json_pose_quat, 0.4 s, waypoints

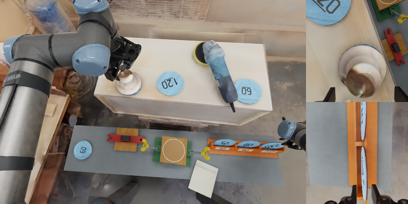R 400 -592 848, -20 0 -98, 98 -1 -20, 26. L 592 245 1208, 2 -4 -100, -91 41 -3, 86. Camera 252 84 1770, 35 5 -94, 6 -100 -3
{"right": {"position": [0.400, -0.592, 0.848], "rotation": [0.070, -0.708, -0.699, 0.070], "gripper": 0.026}, "left": {"position": [0.592, 0.245, 1.208], "rotation": [0.002, 0.541, -0.841, 0.022], "gripper": 0.086}}

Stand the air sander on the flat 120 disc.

{"left": {"position": [0.592, 0.244, 1.176], "rotation": [0.002, 0.556, -0.831, 0.022], "gripper": 0.088}}
